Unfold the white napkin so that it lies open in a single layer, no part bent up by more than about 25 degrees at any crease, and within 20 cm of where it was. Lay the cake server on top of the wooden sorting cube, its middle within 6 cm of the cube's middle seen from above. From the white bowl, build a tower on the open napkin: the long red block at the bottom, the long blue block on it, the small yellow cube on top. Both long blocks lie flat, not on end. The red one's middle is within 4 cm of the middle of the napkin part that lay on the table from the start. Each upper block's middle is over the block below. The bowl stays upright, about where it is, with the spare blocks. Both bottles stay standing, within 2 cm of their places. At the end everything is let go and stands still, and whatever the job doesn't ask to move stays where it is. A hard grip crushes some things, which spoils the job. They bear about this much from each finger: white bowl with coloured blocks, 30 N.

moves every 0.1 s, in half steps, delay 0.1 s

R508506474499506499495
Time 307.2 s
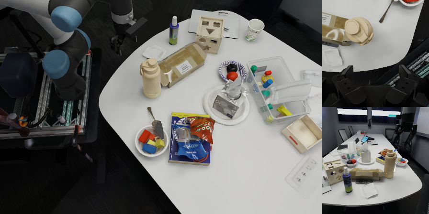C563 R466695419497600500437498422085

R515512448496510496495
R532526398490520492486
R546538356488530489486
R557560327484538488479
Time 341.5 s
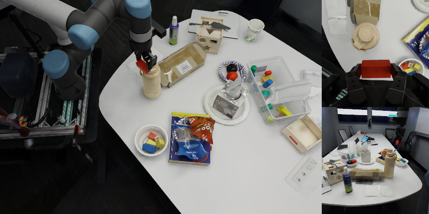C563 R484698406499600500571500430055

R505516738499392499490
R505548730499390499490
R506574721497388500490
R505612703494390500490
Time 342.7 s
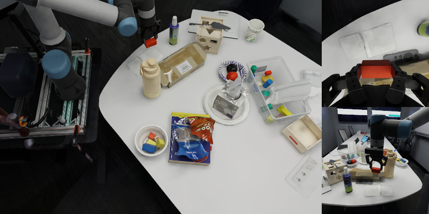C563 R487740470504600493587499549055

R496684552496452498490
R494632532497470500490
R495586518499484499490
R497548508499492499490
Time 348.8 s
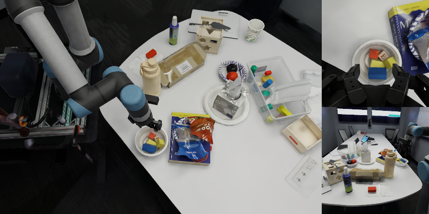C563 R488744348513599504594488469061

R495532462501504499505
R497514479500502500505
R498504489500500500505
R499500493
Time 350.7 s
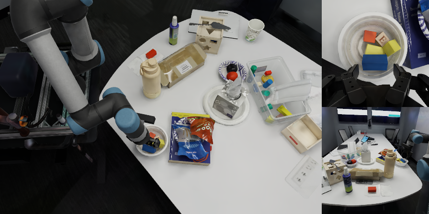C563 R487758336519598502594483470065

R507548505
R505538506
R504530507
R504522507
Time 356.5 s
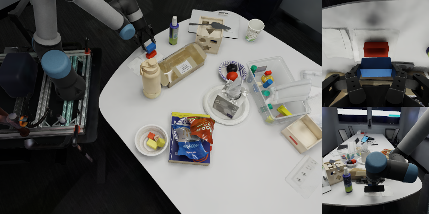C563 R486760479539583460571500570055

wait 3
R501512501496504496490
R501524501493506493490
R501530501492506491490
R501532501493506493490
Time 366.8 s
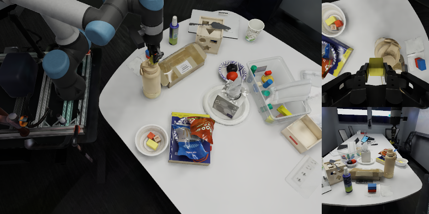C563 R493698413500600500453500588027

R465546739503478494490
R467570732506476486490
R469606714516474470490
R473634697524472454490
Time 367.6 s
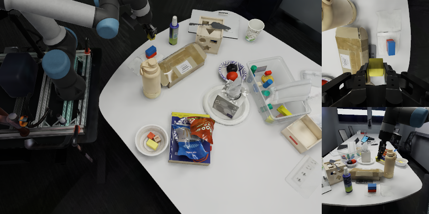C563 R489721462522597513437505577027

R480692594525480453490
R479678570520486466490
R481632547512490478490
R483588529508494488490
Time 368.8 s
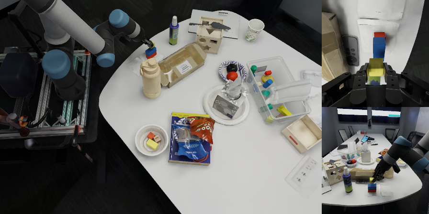C563 R486752477542586528431511571027

hold
hold
R501510499501502499490
R499524499
R499532499
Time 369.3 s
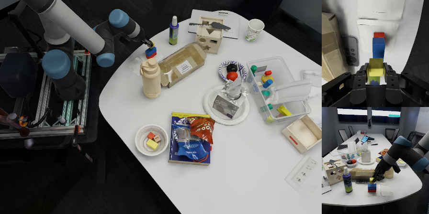C563 R486753477542586528431511571027

R499536499
R500534497
R500530497
R500522497
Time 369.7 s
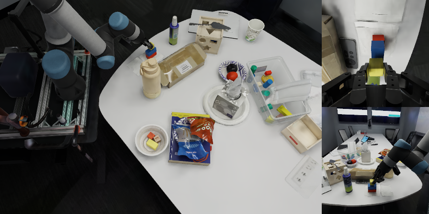C563 R486756477543586528431511571027

R500514497
R500508497501502501514
R502506496501502501513
R502504496501502501513
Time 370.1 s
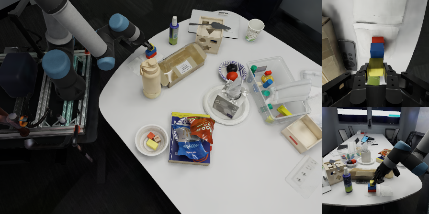C563 R485758477543586528431511571027

R502504496500502500513
R501504499500502500511
hold
hold
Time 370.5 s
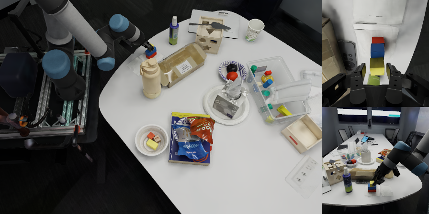C563 R486758477543586528431510572040

hold
hold
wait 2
R488474492500498500505
R477450486500498500505
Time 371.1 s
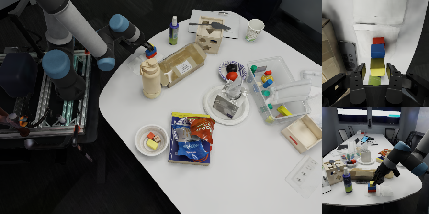C563 R486759477543586528432510572041

R468422480500500500512
R466402477500500500512
R470386479500500500515
R473374482500500500514
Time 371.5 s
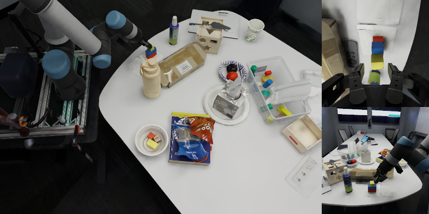C563 R483751475543586528432511572048

R481400488500500500509
R488428492501500499507
R493456495
R499476496
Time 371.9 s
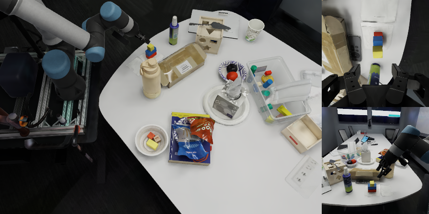C563 R480739473543586528432510572060

R500486497
R503492497
R503494497
R503498500
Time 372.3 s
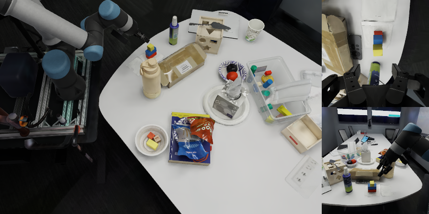C563 R479737473543586528432510572060

hold
hold
hold
hold
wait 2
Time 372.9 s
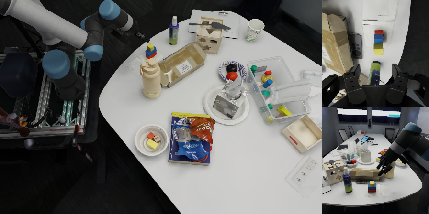C563 R480737473543586529432510572060

hold
hold
hold
hold
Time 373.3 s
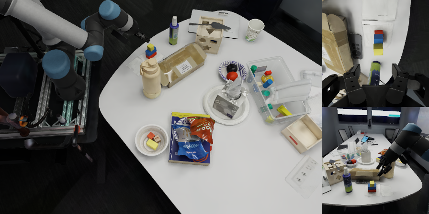C563 R480737473543586529432510572060

hold
hold
hold
hold
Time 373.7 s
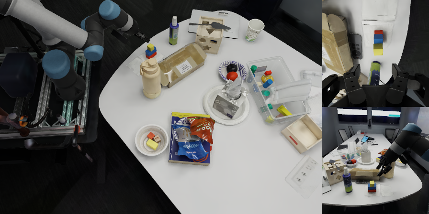C563 R480737473543586528432510572060

done
